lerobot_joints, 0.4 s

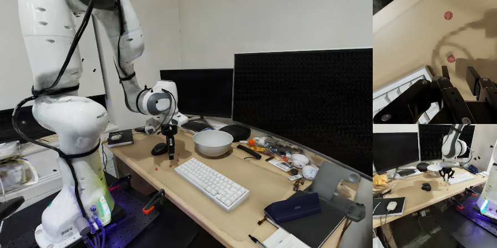R joints 4 2 -8 -160 0 161 40, 376 -30 64, -1 1 -100, 71 70 0, 30. Camera -217 -560 503, 76 56 -34, 58 -81 -4
{"j1.pos": 3.6, "j2.pos": 2.0, "j3.pos": -8.1, "j4.pos": -159.6, "j5.pos": -0.3, "j6.pos": 161.1, "j7.pos": 39.8, "grip.pos": 34}

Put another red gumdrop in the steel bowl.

{"j1.pos": 4.0, "j2.pos": 1.3, "j3.pos": -8.1, "j4.pos": -160.6, "j5.pos": -2.1, "j6.pos": 161.7, "j7.pos": 42.2, "grip.pos": 35}
